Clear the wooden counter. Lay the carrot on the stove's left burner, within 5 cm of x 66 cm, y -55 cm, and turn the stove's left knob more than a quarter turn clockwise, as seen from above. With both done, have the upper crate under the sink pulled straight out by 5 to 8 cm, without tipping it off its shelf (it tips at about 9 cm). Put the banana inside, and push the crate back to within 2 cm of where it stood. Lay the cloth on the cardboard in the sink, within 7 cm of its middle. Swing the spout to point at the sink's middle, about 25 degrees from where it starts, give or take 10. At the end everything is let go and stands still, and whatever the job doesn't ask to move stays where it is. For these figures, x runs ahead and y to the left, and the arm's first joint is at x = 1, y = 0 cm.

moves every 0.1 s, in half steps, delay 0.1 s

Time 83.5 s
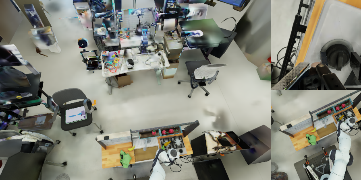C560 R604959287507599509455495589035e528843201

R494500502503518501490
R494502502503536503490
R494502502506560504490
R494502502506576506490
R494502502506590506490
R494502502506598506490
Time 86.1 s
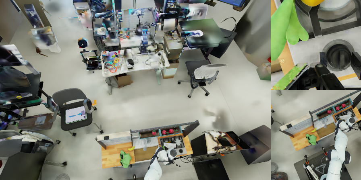C560 R602959287506599509599495490042e523843204

R508500498499506498508
R515496495
R515496495
R512496498
R506496500
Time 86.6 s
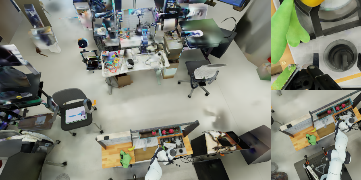C560 R602960286507599509599494487054e523843204

R501496504
R499498504
R497498503
hold
hold
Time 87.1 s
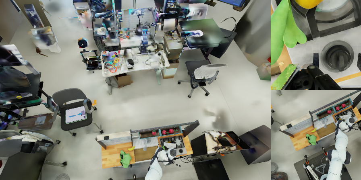C560 R603959287507599509599494487054e524843204

hold
R497490497
R496478495500496500500
R493444490497494499500
R488410483493490498500
R476400466479464494500
R468402447466442492500
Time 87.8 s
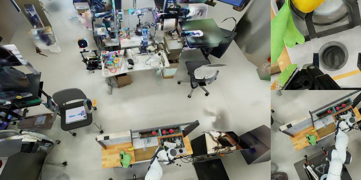C560 R604953288509599509599492490054e523838205

R458416423453426492492
R453430406446420494492
R452442396442420498494
R454446391441420498500
R455450388439420501500
